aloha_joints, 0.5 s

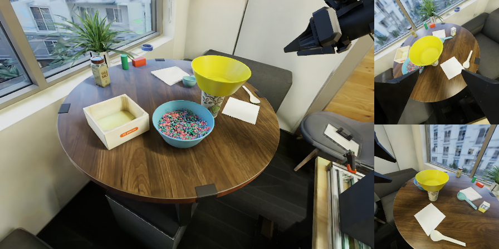R joints 0 86 83 -42 5 25, 419 -13 262, 72 -8 -69, -35 -91 -25, 86. Camera 431 511 396, 33 -67 -67, -86 -51 9
[0.004, 1.498, 1.457, -0.731, 0.087, 0.434, 1.00]

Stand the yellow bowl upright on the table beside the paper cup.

[0.008, 1.760, 1.625, -0.712, 0.169, 0.868, 1.00]
